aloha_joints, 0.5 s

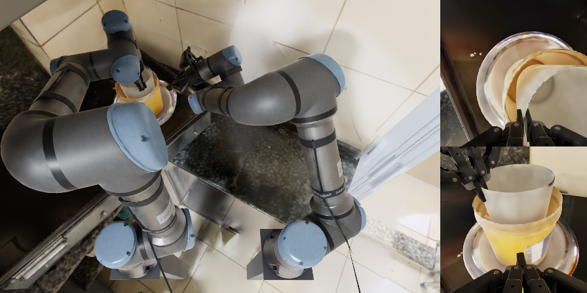R joints -60 -131 -93 -8 137 -38, 623 180 333, 0 84 -54, 100 -5 -8, 0. L joints -75 -98 -104 -60 92 255, 575 278 387, 13 8 -99, 86 50 15, 6. Camera -109 -37 1134, 49 1 -87, 0 -100 -1
[-1.305, -1.718, -1.811, -1.039, 1.605, 4.449, 0.07, -1.049, -2.283, -1.618, -0.146, 2.386, -0.664, 0.00]

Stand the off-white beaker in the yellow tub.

[-1.307, -1.728, -1.852, -0.989, 1.606, 4.447, 0.00, -1.049, -2.283, -1.618, -0.146, 2.386, -0.664, 0.00]
